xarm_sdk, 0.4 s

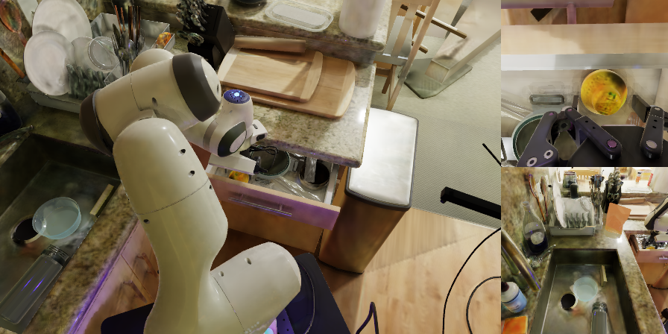R 509 -180 43, 0 0 -100, 59 80 0, 82. Camera -162 22 1003, 57 -21 -80, -33 -94 1
arm.set_servo_cartesian([508.6, -180.2, 42.6, 179.9, -0.3, 143.6])
arm.set_gripper_position(782)

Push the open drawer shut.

arm.set_servo_cartesian([507.1, -181.6, 107.2, 180.0, -0.3, 143.6])
arm.set_gripper_position(783)
